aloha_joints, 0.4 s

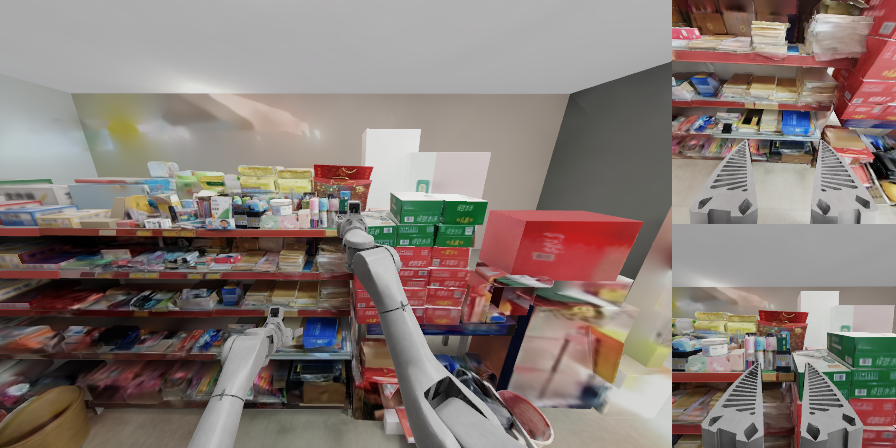R joints -44 11 -23 -112 1 -49 -26, 638 -32 145, 100 0 0, 0 -100 0, 75. L joints 67 -1 -1 -101 -1 54 1, 535 229 -324, 77 0 -64, 2 -100 3, 118. Base. Camera -119 23 335, 96 0 -28, 0 -100 0
[1.165, -0.017, -0.016, -1.764, -0.019, 0.939, 0.016, 0.99, -0.770, 0.192, -0.407, -1.947, 0.022, -0.863, -0.462, 0.62, 0.000, 0.000, 0.000]

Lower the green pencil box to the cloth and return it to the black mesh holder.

[1.165, -0.017, -0.016, -1.764, -0.019, 0.939, 0.016, 0.99, -0.769, 0.190, -0.408, -1.947, 0.026, -0.863, -0.463, 0.62, 0.008, 0.000, 0.000]
